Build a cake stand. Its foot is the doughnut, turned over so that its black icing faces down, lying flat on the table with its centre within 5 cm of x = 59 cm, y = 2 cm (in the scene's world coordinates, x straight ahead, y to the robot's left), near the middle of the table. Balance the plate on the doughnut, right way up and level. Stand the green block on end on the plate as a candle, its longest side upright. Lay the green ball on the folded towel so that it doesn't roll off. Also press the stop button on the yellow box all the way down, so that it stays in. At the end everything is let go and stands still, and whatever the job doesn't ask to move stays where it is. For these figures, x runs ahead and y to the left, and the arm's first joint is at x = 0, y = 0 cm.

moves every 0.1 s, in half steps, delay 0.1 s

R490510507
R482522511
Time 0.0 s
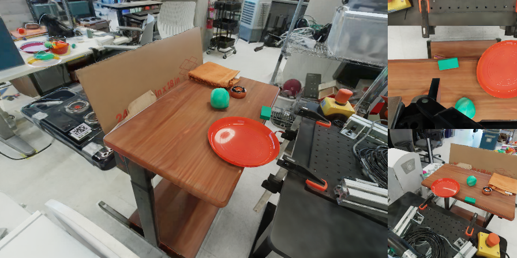C539 R575503353505600501449503414087e672415289

R457548527
R439570538499502502500
R416598554
R400618564497504501500
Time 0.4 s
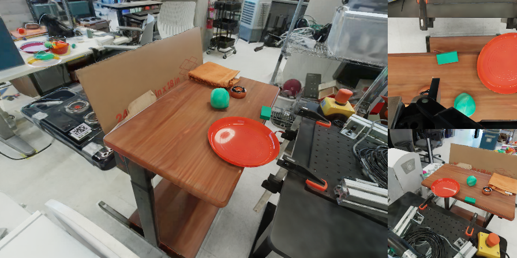C539 R569509356503600501450503414087e666414293

R390628573498506499500
R385632579498508499500
R381632582498508499500
R380630584498506499500
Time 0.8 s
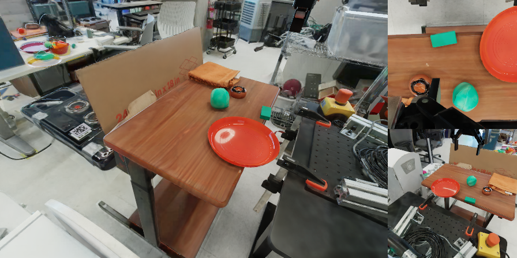C539 R555527364501600501448502414087e647412306

R380630584498506499500
R380630584497506501500
R389620579499506502500
R399610573
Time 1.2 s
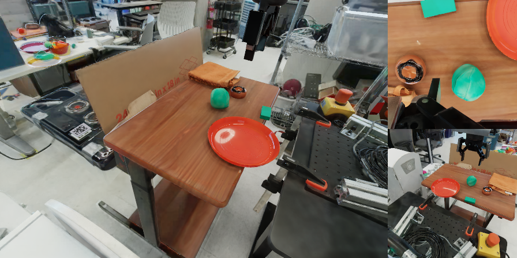C539 R539546374501600500447501415087e625417320

R419584558
R437562546
R459534532
R477514522
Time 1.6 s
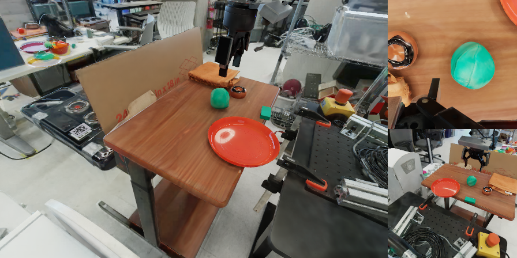C539 R528559382500600500446500416087e611426330

R489502515
R496496509
R499496506
R502498505
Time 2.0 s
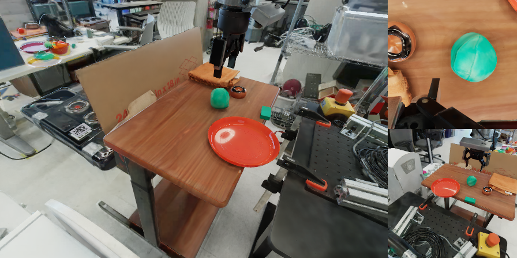C539 R525560383500600500446500416087e609428331

R503500503
hold
hold
hold
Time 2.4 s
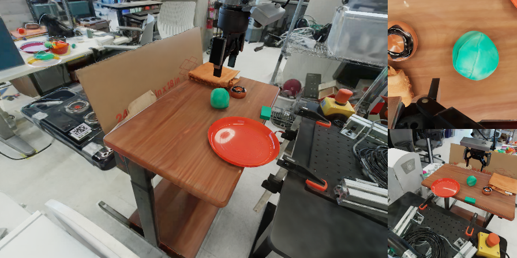C539 R526560384500600500445500416087e609428332

hold
R501512498
R501524498
R501552498
R500574500
R497588501
R495594502
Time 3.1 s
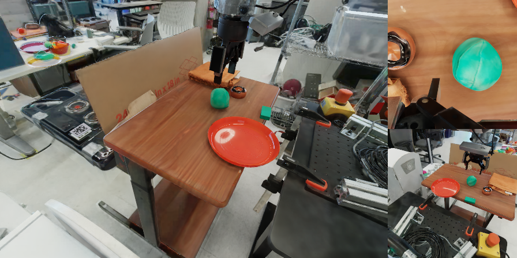C539 R527566383501600499445500416087e606431333

R494582504
R493568506
R490546507
R490530507
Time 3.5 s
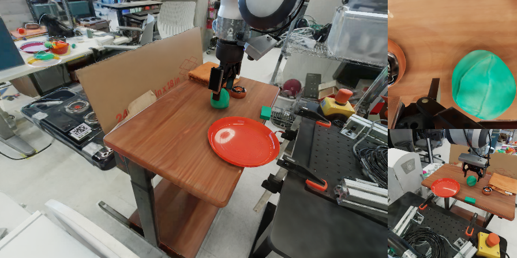C539 R527579383502600499445500416087e602436336

R490514507
R493504506
R493500506
R494498504
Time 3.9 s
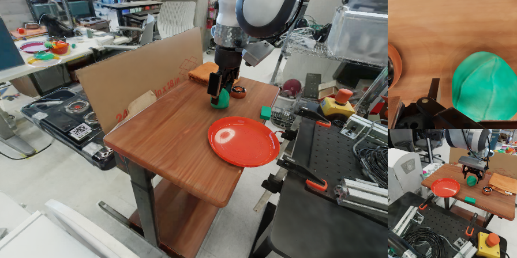C539 R527582383502600499445500416087e600438337

R494500504503500503460
R497500503503500503460
R497500501501500503460
R500502500502500501460
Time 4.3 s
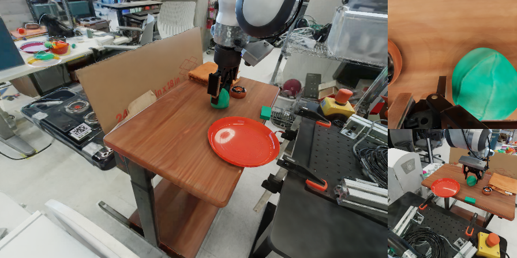C539 R526582383500600500445500416071e600438337

R503502499500500500460
R503502497500500500460
R503474497500500500460
R503448497500500500460
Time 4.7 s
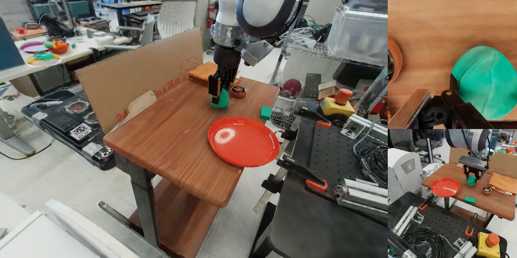C539 R526581384500600500445500416055e600438337

R503420497500500500460
R506398496
R510414492
R514438489
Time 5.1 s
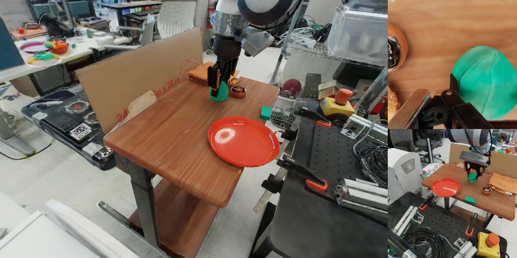C539 R524574385499600501445500417055e602435336

R517466486
R518484484
R513490486
R507492490
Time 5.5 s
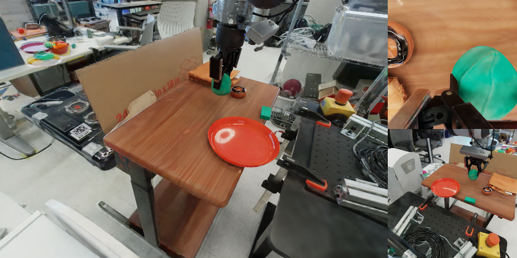C539 R525569384500600501445500417055e605432334

R502492495
R499494497
R498496499
hold
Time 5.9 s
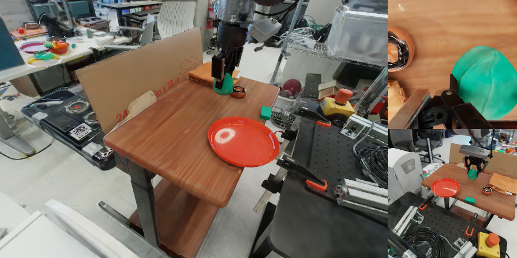C539 R526568383500600500445500416055e606431333

hold
hold
hold
hold
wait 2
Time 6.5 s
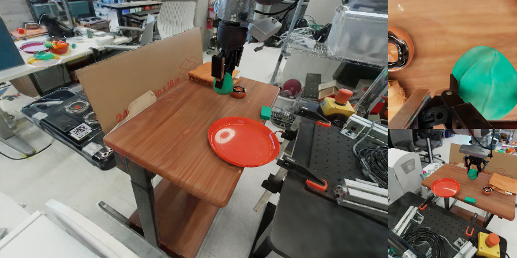C539 R526568383500600500445500417055e606431333

R499494513500508500490
R499486526500518500490
R498466556500538500490
R499448583500556500490
R498432616501576498490
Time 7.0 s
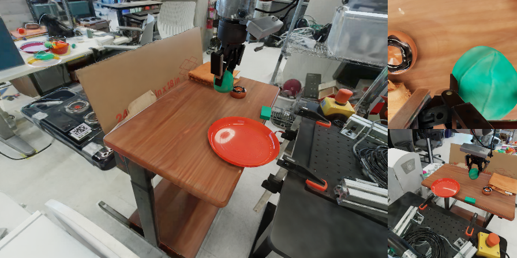C539 R527566386500600499436499423055e606431334

R498424635501590498490
R495442647501600498490
R492468652501604498490
R488518657501606498490
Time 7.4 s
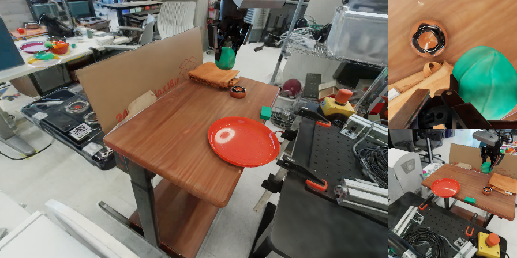C539 R528554404499600499409499459055e607432336

R484560660501606498490
R481592652502598496490
R481608643502590496490
R480604616502570496490
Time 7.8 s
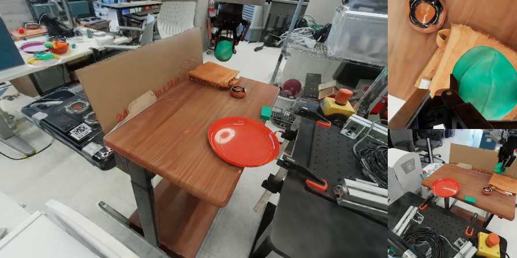C539 R529557424498600499401499511055e602440343

R481594595502554496490
R482578564502534496490
R485564544502520496490
R487550529502510496490
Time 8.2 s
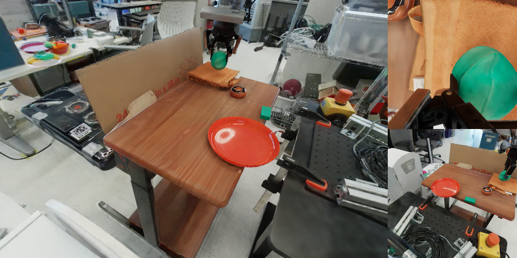C539 R528570435499600499407499537055e596453350

R490540522502506496490
R494532519
R497526516
R498520514
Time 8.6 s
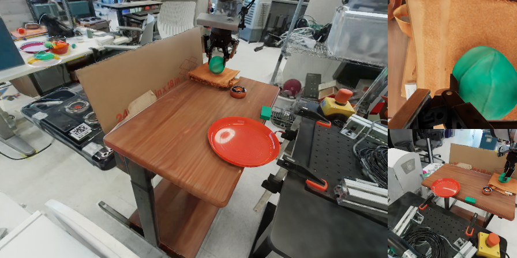C539 R527574436500600499408500539055e595457352

R500518515
R500516515
R500516515
R500516513
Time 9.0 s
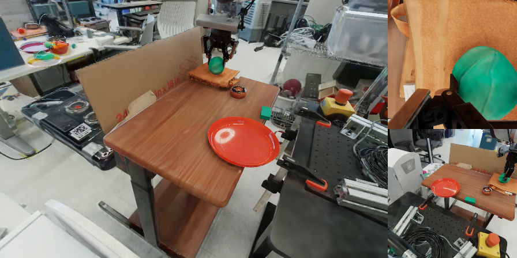C539 R527575437500600499408500539055e594458352

R500512509
R499508506
R501506503
R502504501
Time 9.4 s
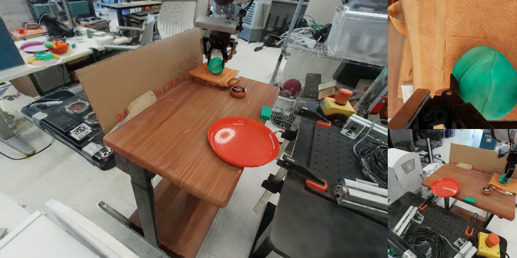C539 R526576438500600500408501540055e594460353

hold
hold
hold
R503502499500500500532
R503502499500500500532
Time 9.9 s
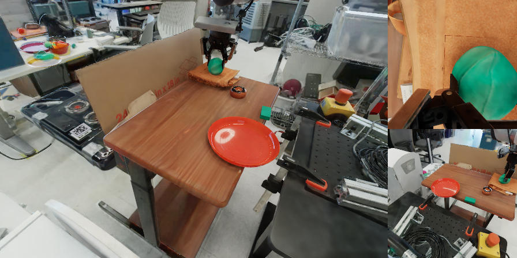C539 R526576438501600500408501540055e594461353

R501502498500500500532
R501500498500500500525
R498484499501500503517
R496472500501500503508
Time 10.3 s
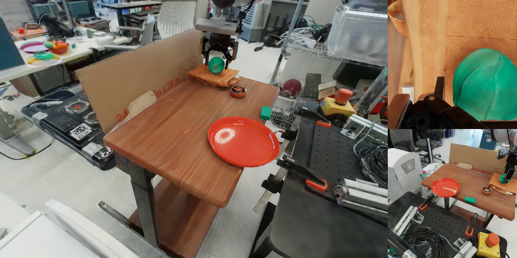C539 R527577438501600499408501540083e594461353

R498450499502504505500
R502430496501506507500
R513408482501518518500
R527392464497528525500
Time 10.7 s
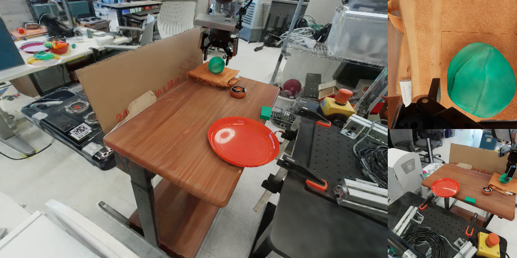C539 R526573440499600501409499542087e595458352

R552386438495544540500
R570384418491556549500
R589392396485564557500
R599400380481568562500
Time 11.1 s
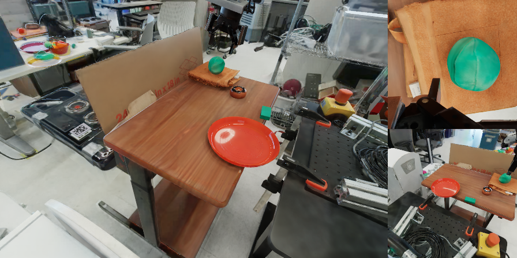C539 R529559438479598502423483562087e603444348

R601430375476566562500
R603456375474562561500
R601498385472556557500
R597530397471552555500
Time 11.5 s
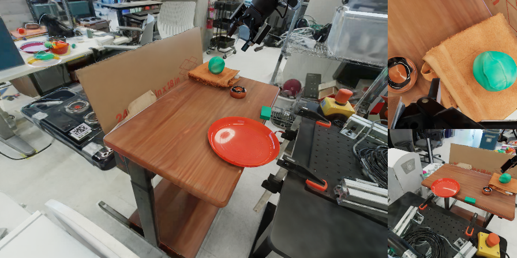C539 R539551424448585501459473587087e618428342

R592556408468548551500
R583568415463544551500
R569562426464538550500
R557556438466532546500
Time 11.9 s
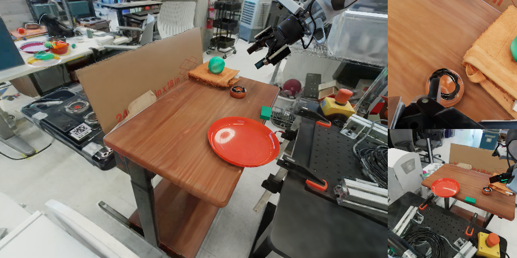C539 R552560412426568503491485598087e626426343

R541544453475522535500
R527532464481516527500
R513514475491508516500
R505502485497504507500
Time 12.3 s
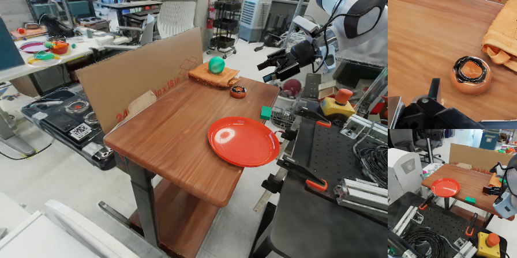C539 R558568405416554504505499600087e629429350

R501492489
R500488491
R500490491
R500490491
R502490490
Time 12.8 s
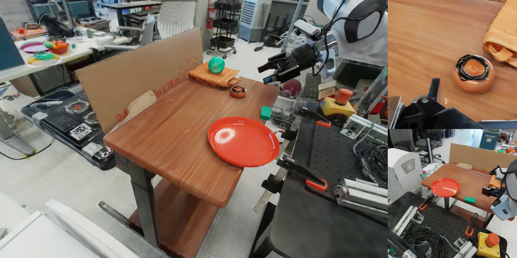C539 R559569405415552505506501600087e629430351

R502490490
R503490493
R502492495
R502494496
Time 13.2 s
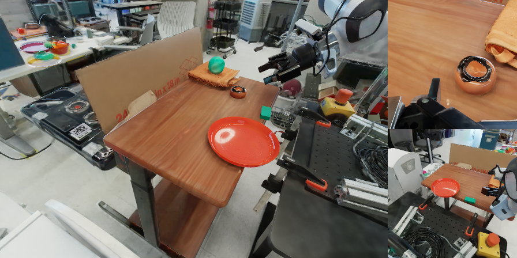C539 R559568404415552505506500600087e630429350

hold
hold
hold
R499504502
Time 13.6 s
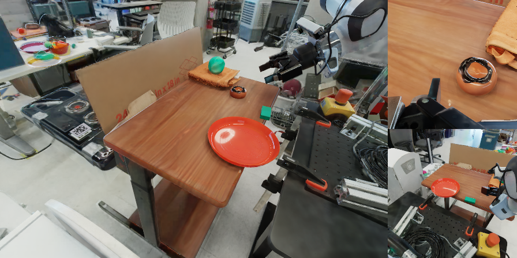C539 R559567403415552505506500600087e630428350

R499504502
R499504502
R499504502
R499504502
R499504502
R495508502
R489514504
R480522504
R475532506
R465542510
R458550514
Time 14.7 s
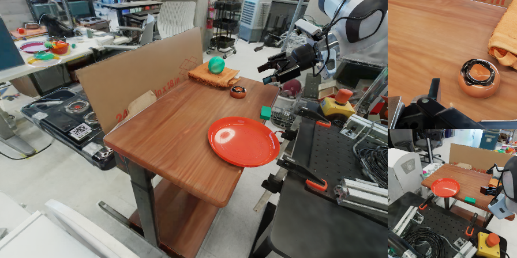C539 R557569403414551505506500600087e629429350

R453556516
R450562517
R453562516
R455562517
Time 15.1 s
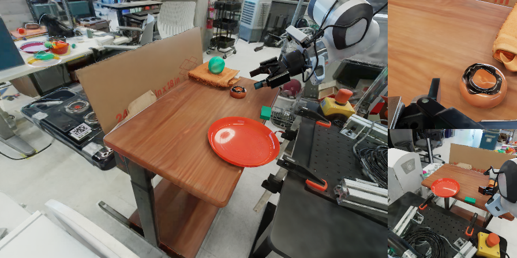C539 R551574403414550505506500600087e625434354

R459558517
R463554518
R470546517
R477540516
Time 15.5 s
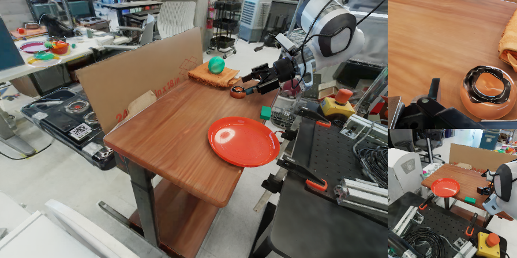C539 R545580404414550505506501600087e621439358

R483534514
R488528512
R491524511
R491522509
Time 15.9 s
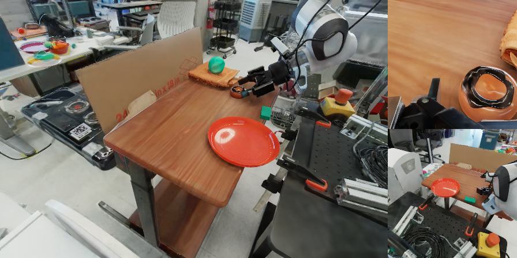C539 R543582404414550505506501600087e620442359

R494520508
R494520508
R497518507
R497518507
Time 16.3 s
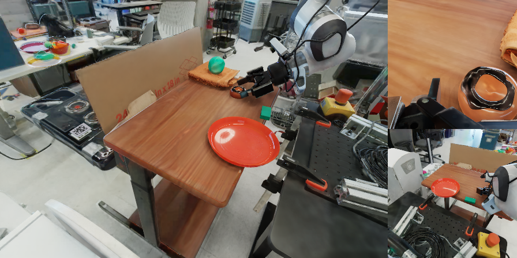C539 R542583404414550505506501600087e619442360

R497518507500500496460
R497518507500500496460
R497514507502500496460
R498510505501500498460
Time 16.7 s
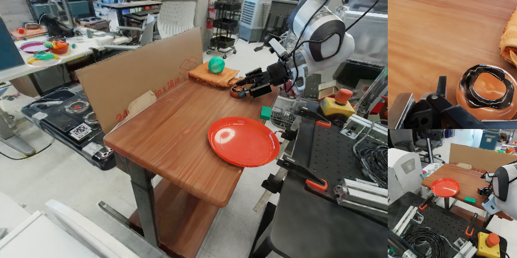C539 R542584405414551505506500600071e619443360

R498492504500500500460
R502474501500500500460
R503444499500500500460
R503412497498500499460
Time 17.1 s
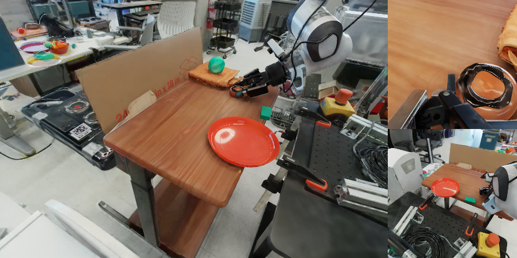C539 R542584406414551505506499600060e619443360

R504402495
R508404486
R514428480
R516454474
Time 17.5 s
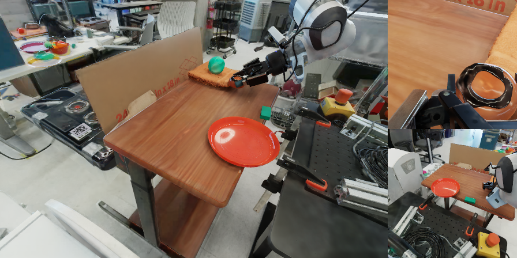C539 R540574409414551507507498600060e620438356

R519474473
R516484474
R514484478
R513482482
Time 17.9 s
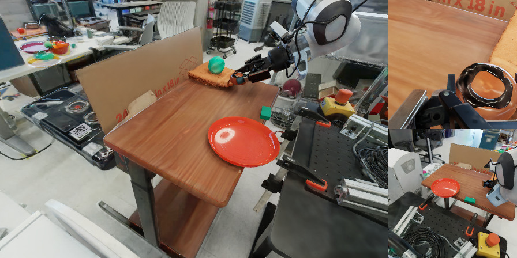C539 R541572408415552507507499600059e621435354

R511482485
R509482491
R507488494
R504494500
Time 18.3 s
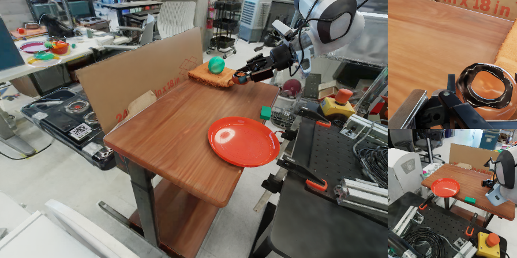C539 R542570405415552505506500600059e622434352

hold
R500504504
R500504504
R498504504
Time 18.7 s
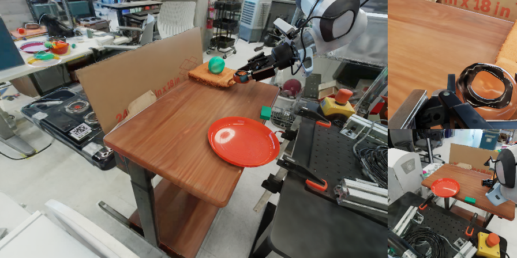C539 R542569405415552505506500600059e623433352

R498504504
R497504501
R497504501
R497504501
R497504501
R496506498509494500490
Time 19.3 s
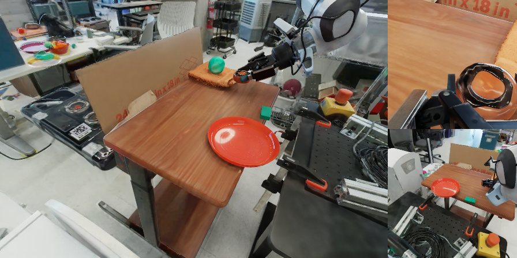C539 R542569405415552505506501600059e623433352

R493504497518486499490
R487504490538470498490
R481506485554458496490
R472508479574442496490
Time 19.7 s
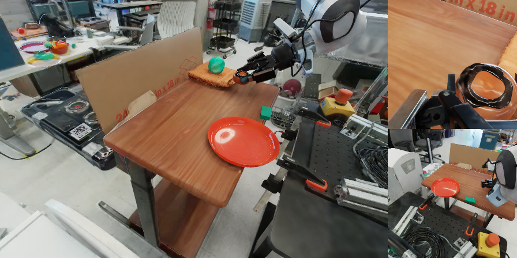C539 R542570404414552503498490599059e622433352

R466508473588432496490
R463510470597424498490
R461510469601420500490
R461512469604418503490
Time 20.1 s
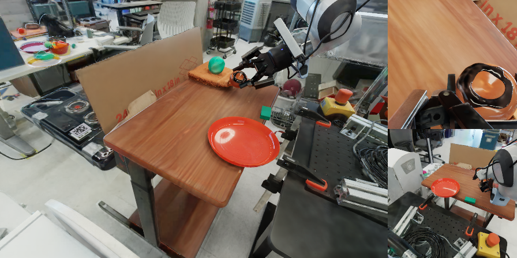C539 R538570399415552496466451580059e620433351

R462512472603416505490
R464512473604416508490
R463512474603416510490
R461512474603416514490
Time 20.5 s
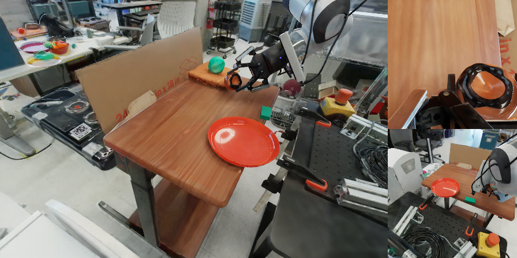C539 R534571393417554487445421526059e617434350

R461512474603414516490
R461512474603414520490
R461512474602414522490
R463512474600414526490
